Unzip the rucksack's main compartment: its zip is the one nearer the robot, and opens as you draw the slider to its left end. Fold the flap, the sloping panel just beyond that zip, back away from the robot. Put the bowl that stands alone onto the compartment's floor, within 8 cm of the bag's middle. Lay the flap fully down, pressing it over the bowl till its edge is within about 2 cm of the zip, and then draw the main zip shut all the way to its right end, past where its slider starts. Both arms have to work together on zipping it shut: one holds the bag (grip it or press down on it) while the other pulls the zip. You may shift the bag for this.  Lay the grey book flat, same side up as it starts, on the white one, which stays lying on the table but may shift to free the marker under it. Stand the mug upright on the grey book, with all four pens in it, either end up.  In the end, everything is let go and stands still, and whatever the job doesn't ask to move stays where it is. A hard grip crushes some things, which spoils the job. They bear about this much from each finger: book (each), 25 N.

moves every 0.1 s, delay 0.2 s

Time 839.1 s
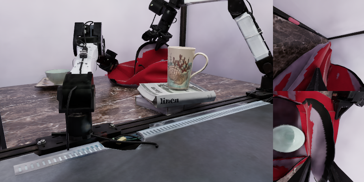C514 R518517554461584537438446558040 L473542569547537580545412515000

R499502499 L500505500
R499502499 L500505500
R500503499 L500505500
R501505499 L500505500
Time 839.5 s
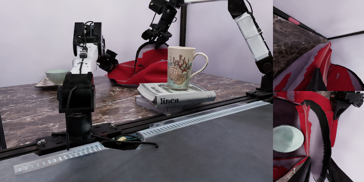C514 R517516554460584537439446557040 L473542569547537580545412515000

R501505499 L500505500
R501505499 L500505500
R502507499498500497495 L500505500
R503509499497500495495 L500505500
R500508501498500496494 L500505500
R498505503499500498494 L500505500
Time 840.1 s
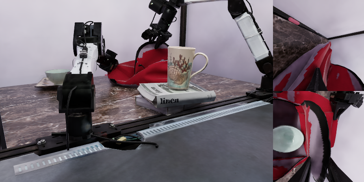C514 R518516554461585536438447558036 L473542569547537580545412515000

R497502503499500499494 L500505500
R497500503500500500494 L500505500
R497499503500500501494 L500505500
R500501502500500500494 L500505500
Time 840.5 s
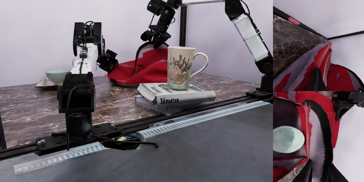C514 R516517555462586535437448558029 L473542569547537580545412515000

R500501502500500500494 L500505500
R500501502500500500494 L500505500
R500501503500500500494 L500505500
R500501502501500500494 L500505500
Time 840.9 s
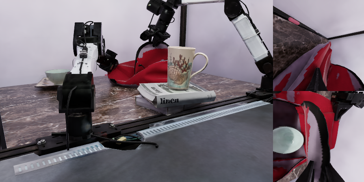C514 R516517554462586535437448558021 L473542569547537580545412515000

R500501502501500500494 L500505500
R499501503501500500495 L500505500
R499501503501500500495 L500505500
R499501503502500500507 L500505500
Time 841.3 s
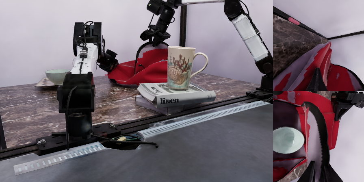C514 R516517554462586534438449559018 L473542569547537580545412515000

R499501503 L500505500
R498501503 L500505500
R498501503 L500505500
R498501503 L500505500
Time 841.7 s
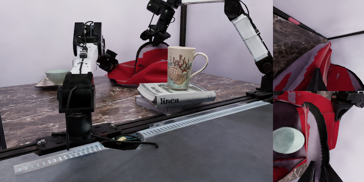C514 R516517554462586534438449559018 L473542569547537580545412515000

R499501503 L500505500
R499501503 L500505500
R498501503 L500505500
R498501503 L500505500
R502498501501499499500 L500505500
R505496499501499498500 L500505500
R505492499 L500505500
R505488499 L500505500
R505483499 L501505500
R504479499502500499500 L500505500
R503474499502500501500 L500505500
R502469498503500503500 L501505500
R501465498503500504500 L501505500
R499460498504500506500 L501505500
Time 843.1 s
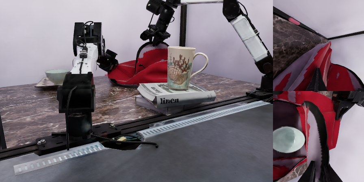C514 R517517555464587534436450559017 L472542569547537580545412515000

R499462498503500506500 L501505500
R498464497503500507500 L501505500
R498466497503500507500 L501505500
R498467497503500507500 L501505500
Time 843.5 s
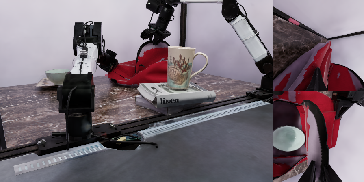C514 R517515555465587535436451558017 L472541569547537580545412515000

R498467497503500507500 L501505499
R498467497503500507500 L501505500
R498468498502500507500 L501506499
R498472498502500507500 L501506499
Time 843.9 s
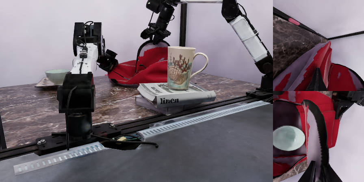C514 R517514555465587536436450558017 L472541569547537580545412514000

R497478497501500506500 L501507499
R496484497501500506500 L502507499
R496485497501499505500 L502507499
R496486497500499505500 L502508498
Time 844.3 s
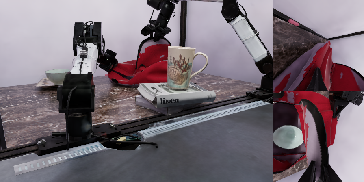C514 R518511556464586537437449558017 L472541569547537580545412514000

R496489497500500504500 L502508498
R495493498500500504500 L502508498
R495496498500499503500 L502508498
R494498498 L502509498497499500500
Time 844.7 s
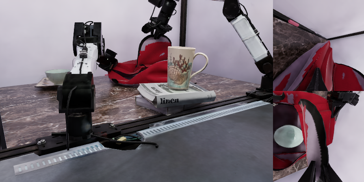C514 R518508556463585538438447557017 L472541570547536581545412514000

R494500498 L502509498497499500500
R494501499 L502509498497499501500
R494501499 L502509498497499501500
R494501499 L502509498497499501500
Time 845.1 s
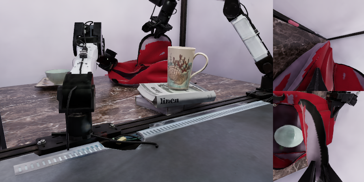C514 R518507556462584538438446557017 L472541570547536581545412514000

R494501499 L502509498497499501500
R495501499 L502509498497499501500
R495501499 L502509498497499501500
R495501499 L503509498497499501500
R495501499 L503509498497499501500
R497500495499496503500 L503509498497499501500
R499500492499493503500 L502509498497499501500
R505501489499492502500 L502509498497499501500
R510503488498493501500 L503509498497500501500
R513504486498494500500 L503509498497499501500
R516506485498496499500 L502509498497499501500
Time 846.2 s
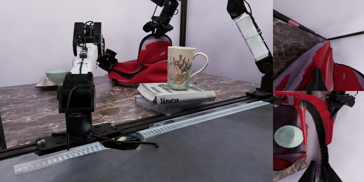C514 R519507555459583538439444556017 L472540570547536581545412514000

R516507487499498500500 L502509498497499501500
R515508489501500500500 L503509498497499501500
R515511491504501501507 L503509498497499501500
R515512492507502503500 L503510498497500501500
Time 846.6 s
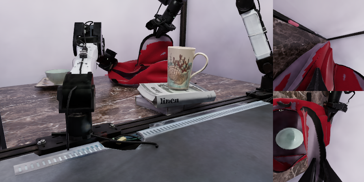C514 R520505552450578537443438553016 L472540570547536581545412514000

R517514490509502504500 L502510498497499501500
R518515490510503505500 L503510498497499501500
R518516491510503505500 L502510498497499501500
R517517492510504506500 L503510498497499501500
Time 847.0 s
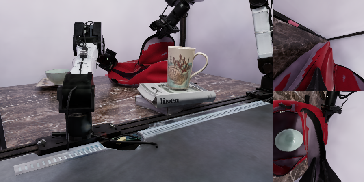C514 R524506548442569543450428548015 L472540570547536581545412514000

R520524491509504503500 L502510498497499501500
R524531490508503500500 L503510498497499501500
R525536490505503495500 L502510498497499501500
R524540492503503491507 L502510498497499501500
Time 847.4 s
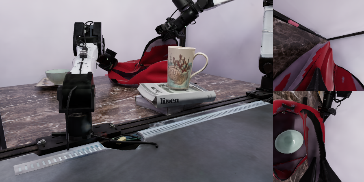C514 R528508544434557549460418541015 L472540570547536581545412514000

R527551497500504485500 L502509498497499501500
R529563502498506479500 L502509498497500501500
R531570503497506476507 L502509498
R500500500500500500500 L502508498
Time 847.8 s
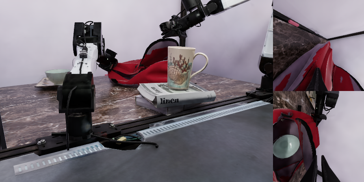C514 R528504539425544549470411535013 L472541569547537581545412514000

R500500500 L502507498
R501502502500501498507 L502507498
R507524505497504490500 L502507499
R509545508495505482500 L502507498
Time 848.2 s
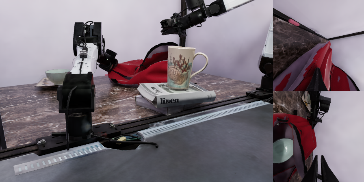C514 R526493537417529548484406529009 L472541569547537580545412514000

R510554509494506479507 L502507498
R511555509494506479500 L502507498
R511555510494506478500 L502507499
R511554509494506479507 L502507499
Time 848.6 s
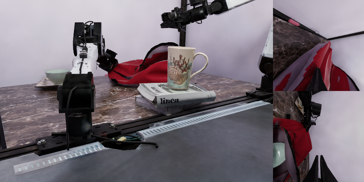C514 R525492537416527547486405529006 L472541569547537580545412514000

R511552508494505479500 L502507499
R514544505495504482500 L502507499
R514533502495503485507 L502507499
R513524500496502488500 L502507499
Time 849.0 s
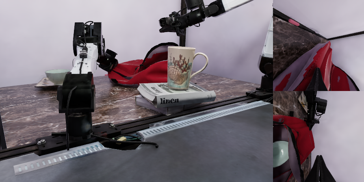C514 R525500539420535549479407531003 L472541569547537580545412514000

R511520499497501490500 L501507499
R508515499497500493507 L502507499
R506510499498500495500 L502507499
R504506499499500497500 L502507499
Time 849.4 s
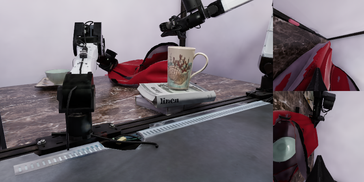C514 R527504539424541549473410533000 L472541569547537580545412514000

R502503498 L502507499
L502507499
L501507499
R499498499 L502507499
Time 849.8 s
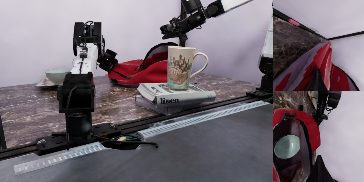C514 R528506539425545549470411535000 L472541569547537580545412514000

R499498499 L502507498
R511508497499500496516 L502507499
R523518495497502491516 L502507499
R534526493496502487511 L502507499
R535529493496503486500 L502507499
R531523491494503481521 L502507499
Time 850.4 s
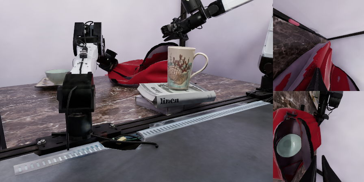C514 R531507538427548549467413536015 L472541569547537580545412514000

R526515490491504476521 L502507499
R512503494487504473513 L502507499
R498492499484504473500 L502507499
R495503500484503476500 L502507499
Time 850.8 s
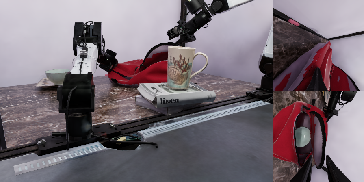C514 R538507537437561548455421541036 L472541569547537580545412514000

R504519497485502477500 L502507499
R513526495486501480500 L502507499
R511519495488501484500 L502507499
R505511499489501488500 L502507499
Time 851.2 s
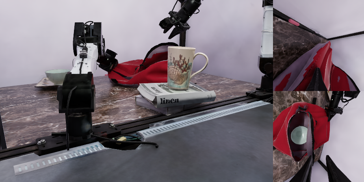C514 R534504538450575543443434549036 L472541569547537580545412514000

R503509499490501490500 L502507499
R503511498492501492500 L502507499
R505513496493500494500 L502507499
R506513495494500495500 L502507499
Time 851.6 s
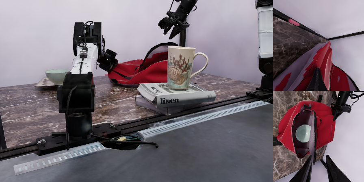C514 R534503540456581539439442554036 L472541569547537580545412514000

R504511495495500497500 L502507499
R503510496496500497500 L501507499
R502509497496500498500 L502507499
R502509497497501498500 L502507499
